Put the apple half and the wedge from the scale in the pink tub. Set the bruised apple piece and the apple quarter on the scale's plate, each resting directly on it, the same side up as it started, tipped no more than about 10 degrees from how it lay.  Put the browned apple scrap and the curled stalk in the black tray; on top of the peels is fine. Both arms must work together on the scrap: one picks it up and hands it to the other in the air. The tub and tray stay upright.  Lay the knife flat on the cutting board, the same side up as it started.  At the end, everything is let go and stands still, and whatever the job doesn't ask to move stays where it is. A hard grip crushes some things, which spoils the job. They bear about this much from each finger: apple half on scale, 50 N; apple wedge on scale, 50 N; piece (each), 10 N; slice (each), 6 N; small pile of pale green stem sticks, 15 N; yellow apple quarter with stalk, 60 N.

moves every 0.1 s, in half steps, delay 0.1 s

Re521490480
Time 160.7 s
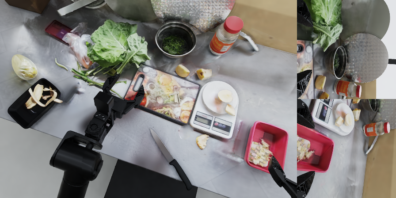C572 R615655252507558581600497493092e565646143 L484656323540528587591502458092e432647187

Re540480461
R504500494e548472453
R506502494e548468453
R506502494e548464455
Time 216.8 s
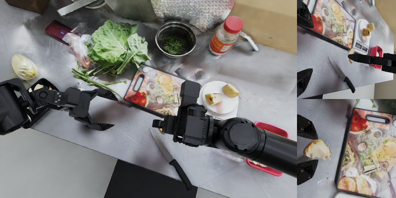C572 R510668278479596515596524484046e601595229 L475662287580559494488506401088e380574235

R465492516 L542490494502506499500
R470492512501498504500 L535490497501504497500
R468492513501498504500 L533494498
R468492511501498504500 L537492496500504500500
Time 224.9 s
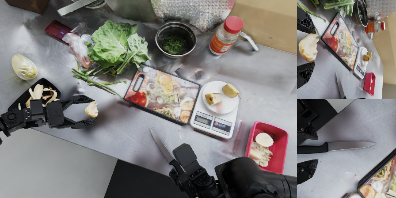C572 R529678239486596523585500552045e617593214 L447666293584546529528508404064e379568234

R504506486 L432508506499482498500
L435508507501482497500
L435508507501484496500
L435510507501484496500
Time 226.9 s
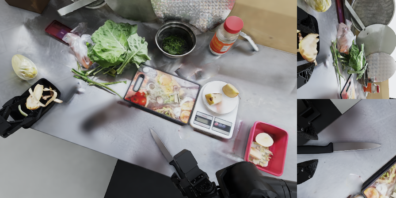C572 R530679237486596523585500553045e618593212 L382673304558531576577509437064e379593228

L450524508503488497500
L470518504502492499500
L480520502502494499500
L480522504
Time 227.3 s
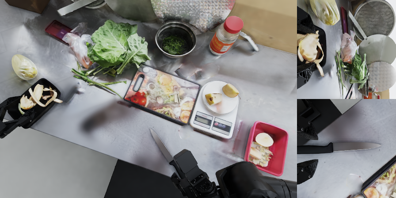C572 R530679237486596523585500553045e618593212 L374677305553529580581510442064e380600226

L486524503502496499500
L487516504502494499500
L491512503
L496510501
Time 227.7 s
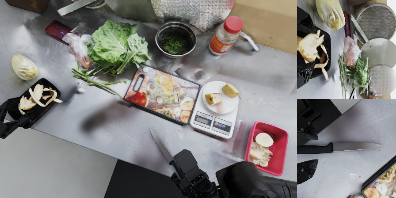C572 R530679237486596523585500553045e618593212 L372681305551528581583509445064e382606224

L498510501
L501512502
L501512502
L501510502
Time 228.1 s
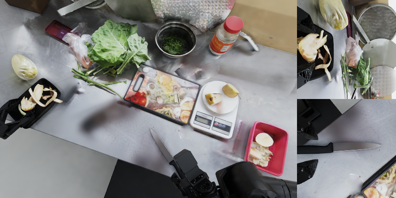C572 R530679237486596523585500553045e618593212 L372684305551528581583509445064e384610224

L499506503
L499502504
hold
hold
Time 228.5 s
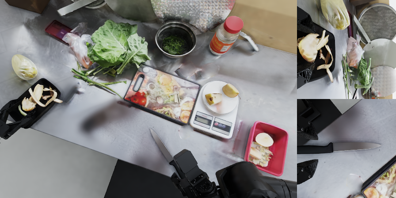C572 R530679237486596523585500553045e617594212 L371685305551528581583509445064e385612223

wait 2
R497522503 L500500500502500499490
R496542506
R496548501
R496542499
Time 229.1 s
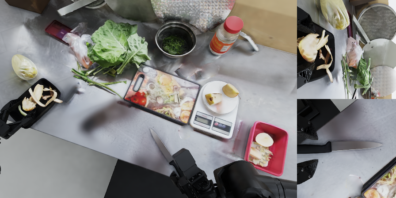C572 R529685238486596523585499553045e617596212 L372685305551527582583509445064e385612223

R496532499
R497524499
R498512501498500501464 L500498500500500500514
R497506499498500501464 L500500500500500500511
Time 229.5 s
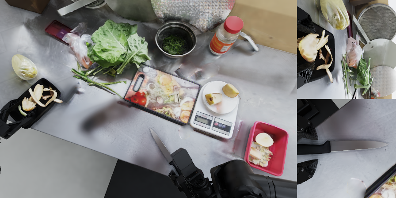C572 R529690239486596523585500553036e615599212 L372684305551527582583509445065e385612223

R497502499498500501473 L500500500501500502509
R497502499500500500485
R497502499500500500485
R499502498500498500485
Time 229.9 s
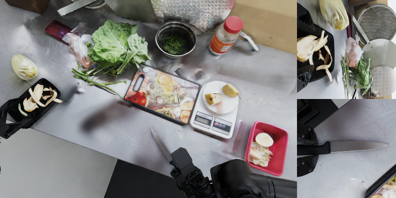C572 R529690239486596523585500553024e615599213 L372684306551527582583510445074e385612223

hold
R500488500 L494484489500500500518
R500474500 L489468478500500500518
R499454504e507490496 L481452468498498501515
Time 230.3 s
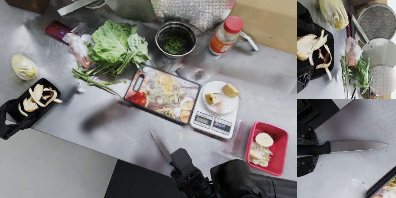C572 R529688238486597521585500553025e616598213 L371681304551527582583510445086e383608223

R500444506e507486496 L481446462498500501507
R497464505 L487464473
R499488504 L494484487
R501498504 L497490492
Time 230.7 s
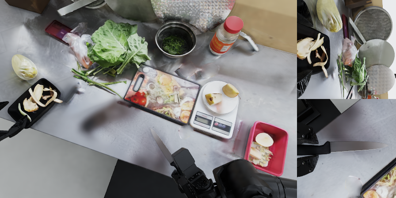C572 R529681238486597522585500553025e616596212 L368674298551528581583510445093e379599224

L496488493
L496490493
L499492496
L499496498
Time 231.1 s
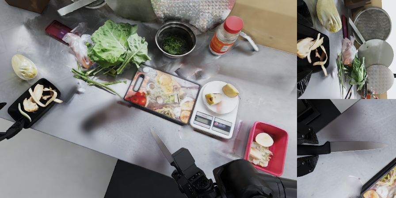C572 R529681238486597522585500553025e616596212 L368672297551528581583510445093e379597224

hold
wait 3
R499494522500496500490
R495488542500492500490
R492482559500490500490
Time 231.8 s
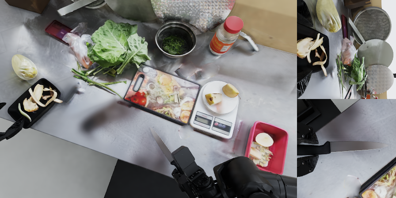C572 R529680242485597521583500556025e615594215 L367672297551528582583510445093e379597224

R490484560500488500490
R492484564502486499490
R493486561503486501490
R492486564503486501490e477490527
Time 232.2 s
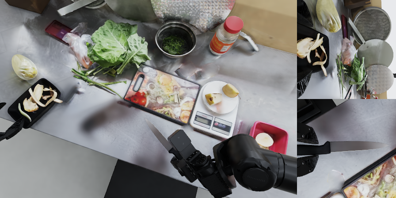C572 R527677253483597519577501564025e611590221 L367672297551528582583510445093e379597224

R494486563502486499490e471494528
R489486563500486500490
R489490563500484500490
R490490564503484501490
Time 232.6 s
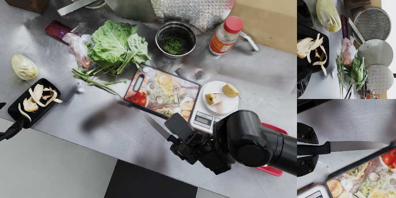C572 R526675266481597517568500573025e605587227 L367672297551528582583510445093e379597224

R491490562503484501490
R490492560500484500490
R491494562500484500490
R491498562500484500490
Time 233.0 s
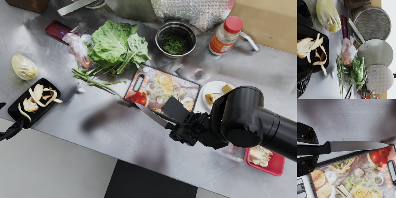C572 R524674278479597515559501581025e599584232 L367672297551528582583510445093e379597224

R492500559500484500490
R492506558502486499490
R494514557501486497490
R494524551499486498490
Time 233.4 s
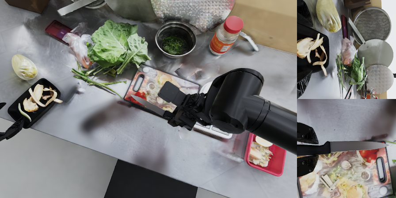C572 R522675290477596513549500587025e592582237 L367672297551528582583510445093e379597224

R497528543499488498490
R502524525499492498490
R501524515499494498490
R499528509500494500490e490522501
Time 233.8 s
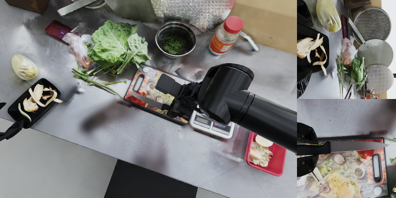C572 R522679297476596511543500590025e587582239 L367672297551528582583510445093e379597224

R499530504e494526500
R496526499498496501490
R497518503
R497516499
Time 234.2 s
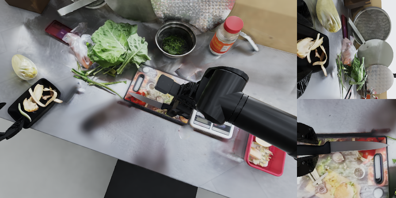C572 R522683299476596511541500591025e586584239 L367672297551528582583510445093e379597224

R499516496
R499516496
R499516496
R499518496e497522497
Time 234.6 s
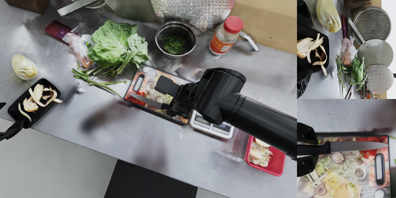C572 R522686299476596511541500591025e585586239 L367672297551528582583510445093e379597224

R497512497e499520496
R494506494
R497502499
hold
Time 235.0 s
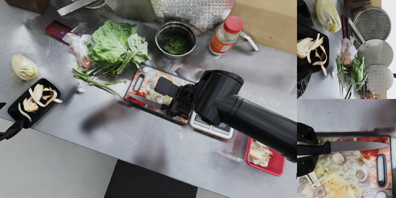C572 R522687299476597511541500591025e585588239 L367672297551528582583510445093e379597224

R499502496
R497502497
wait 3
R500500500500498500514
R500500500500498500510
R500500500500500500508
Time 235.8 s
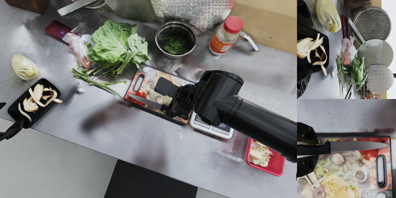C572 R521687298476596510540500592032e585588239 L367672297551528582583510445093e379597224

hold
hold
hold
hold
R504482499500500500540
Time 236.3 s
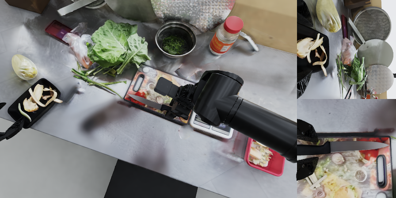C572 R522687298476596511540500592034e585587239 L367672297551528582583510445093e379597224

R506462498500500500540
R506438500500500500540
R506428500500500500531
R505438503503500501519
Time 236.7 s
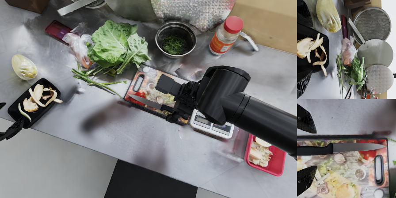C572 R523677297477597510540501592082e587583239 L367672297551528582583510445093e379597224

R505456503503500501510e515490495
R504480501e508502497
R498494501
hold
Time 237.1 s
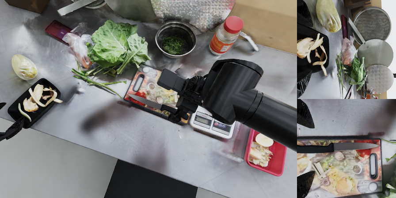C572 R524672298476597511540500592093e589581238 L367672297551528582583510445093e379597224

hold
hold
hold
hold
